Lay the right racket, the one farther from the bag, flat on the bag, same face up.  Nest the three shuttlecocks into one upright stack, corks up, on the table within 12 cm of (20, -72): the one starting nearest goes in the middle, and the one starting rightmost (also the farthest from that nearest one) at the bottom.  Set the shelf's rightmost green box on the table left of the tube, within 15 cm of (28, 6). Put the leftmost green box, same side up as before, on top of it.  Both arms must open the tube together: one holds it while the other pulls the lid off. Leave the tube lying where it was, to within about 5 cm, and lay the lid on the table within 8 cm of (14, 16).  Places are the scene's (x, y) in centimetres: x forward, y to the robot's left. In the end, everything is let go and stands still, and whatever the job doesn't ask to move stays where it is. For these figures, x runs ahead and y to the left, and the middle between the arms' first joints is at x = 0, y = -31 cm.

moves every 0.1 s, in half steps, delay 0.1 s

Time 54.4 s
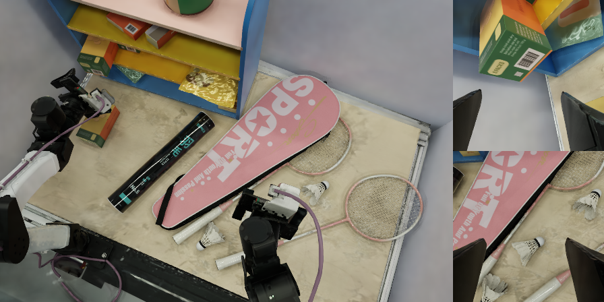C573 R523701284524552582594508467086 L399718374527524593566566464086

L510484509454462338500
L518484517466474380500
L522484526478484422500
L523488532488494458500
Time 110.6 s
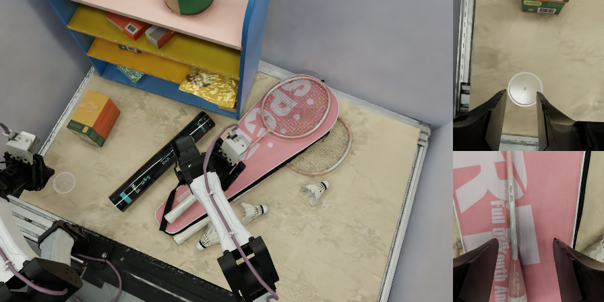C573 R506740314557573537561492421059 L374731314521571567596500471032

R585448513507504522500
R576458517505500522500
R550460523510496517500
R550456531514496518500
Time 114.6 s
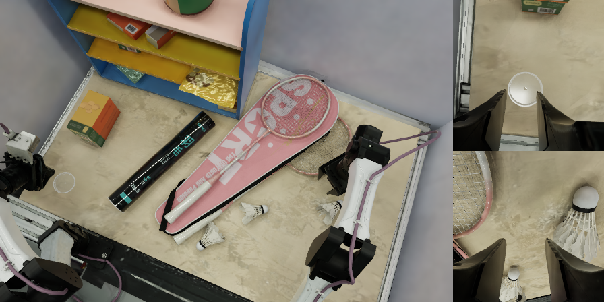C573 R574748303503600500548498412042 L374731314521571567596500471032

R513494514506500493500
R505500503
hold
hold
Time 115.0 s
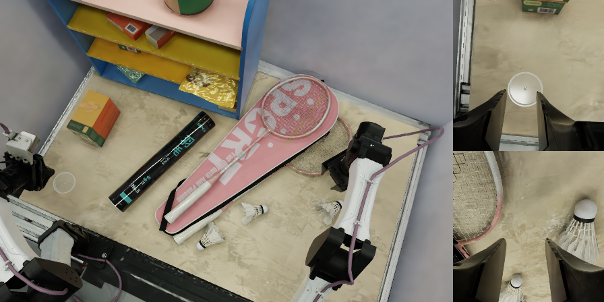C573 R576747305507600503548499412042 L374731314521571567596500471032

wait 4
R497502497
R497502497
R497502497
R513502474497500505500
R527502449494500509500
R539504427493500513500
R548502409490502516500
R538490423495500513500
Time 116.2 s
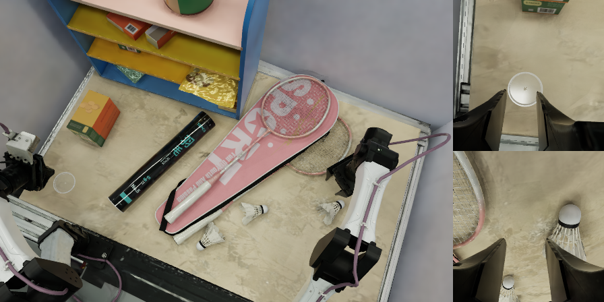C573 R582751297502600497546496411042 L374731314521571567596500471032

R521488448501498511500
R505500462504494509500
R491512479504494507500
R492518492505494503500
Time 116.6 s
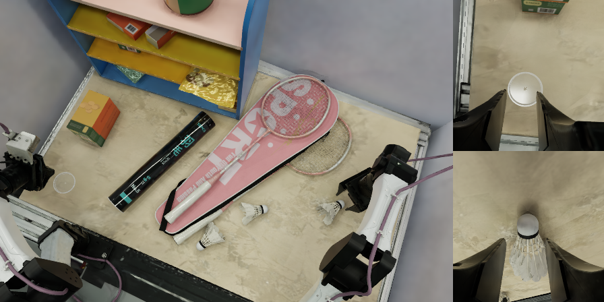C573 R586754289497600493546496411042 L374731314521571567596500471032

R495516503508496500500
R497508505509496498500
R497506505508498500500
R495504503508498500500
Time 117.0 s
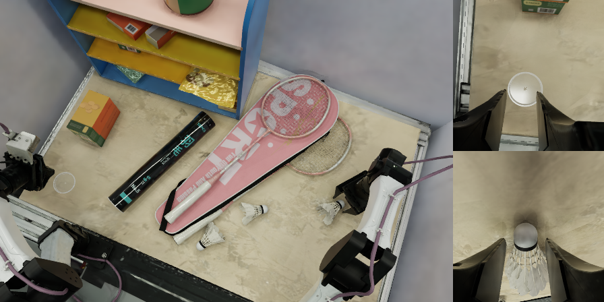C573 R586758289497600494547496412042 L374731314521571567596500471032

R495506503508498500500
R494510500506498501500
R494506500506498501500
R495504503506498500500
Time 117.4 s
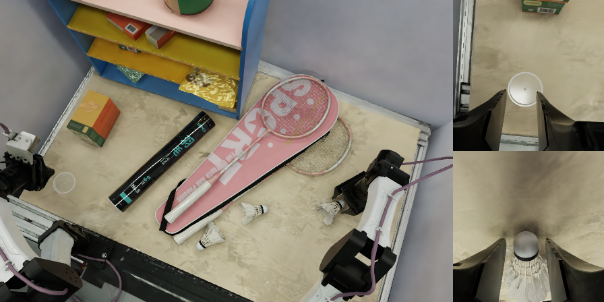C573 R586760289498600495547497412042 L374731314521571567596500471032

R494504500
R492500498
R494494499
R494494499
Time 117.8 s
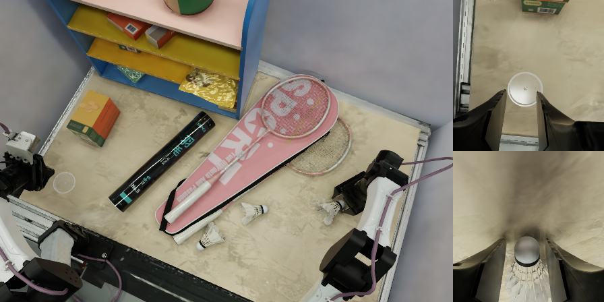C573 R586761289498600496547497412042 L374731314521571567596500471032

R494494499
R492494498
R492494498503500503460
R494494499501500502460
R498494500501500502472
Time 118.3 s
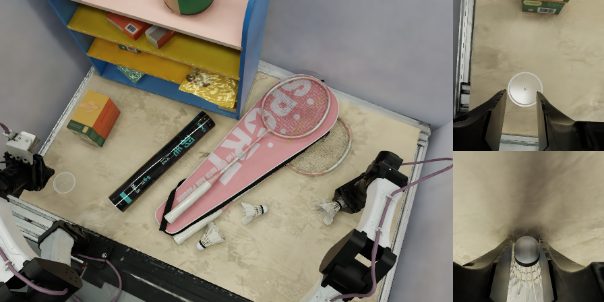C573 R585761289498600497547498412022 L374731314521571567596500471032

R498494500500500500479
R498494500500500500479
R500494498500500500479
R500494500
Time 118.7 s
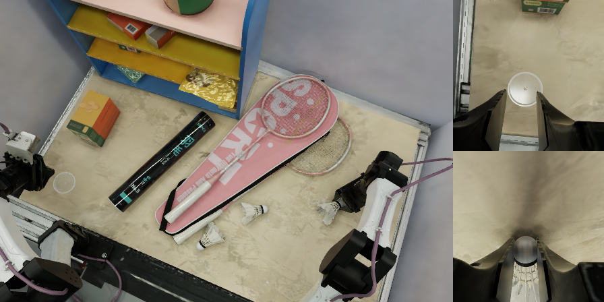C573 R585761290497600497547499412022 L374731314521571567596500471032

R500494500
R502494500
R502496500
hold
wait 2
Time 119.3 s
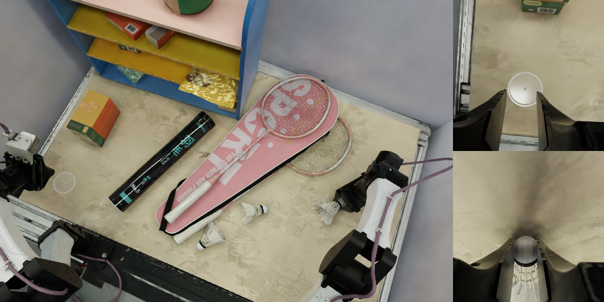C573 R585761290497600498547499412022 L374731314521571567596500471032

R500472500
R500444500
R504412493502502492490
R509386490506504485490
R514402470507508471490
R519428457508514459490
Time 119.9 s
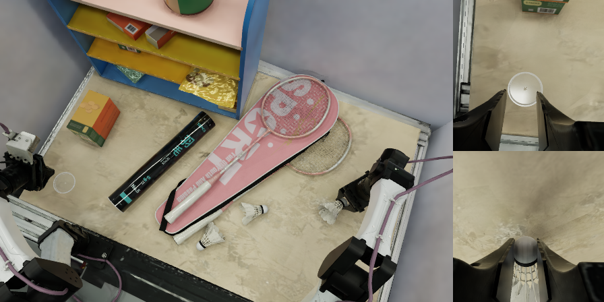C573 R585747289502600501547500412022 L374731314521571567596500471032

R521468450506518450490
R527492457507522446490
R541500475511522441490
R545496486514522437490
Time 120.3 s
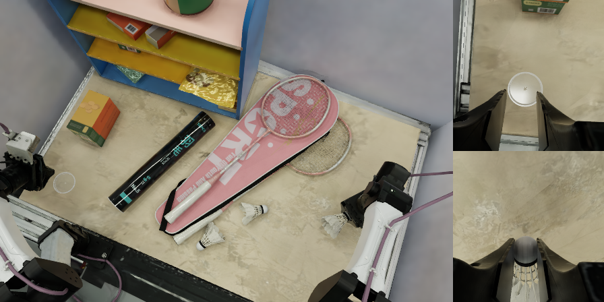C573 R585742276521598502541492409022 L374731314521571567596500471032

R546490491516522436490
R546484491518522435490
R548482491521524433490
R548480489521524433490
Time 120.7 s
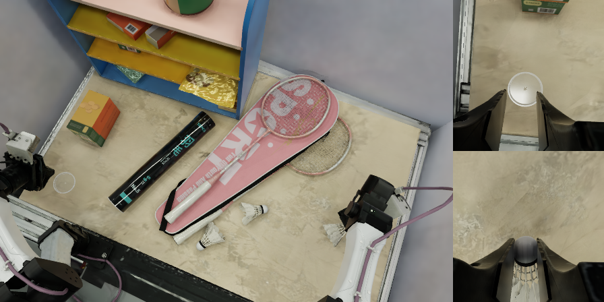C573 R586741271546589504534487407022 L374731314521571567596500471032

R548478489521524433490
R549474487521524433490
R547470487521526433490
R545468484521526431490
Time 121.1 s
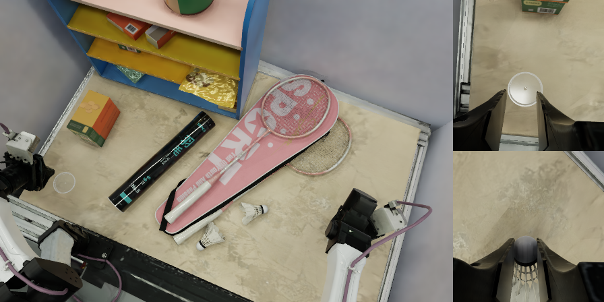C573 R589740265567574506524485404022 L374731314521571567596500471032

R543464484523526432490
R542464482523526432490
R540458479523526432490
R540456479521524431490
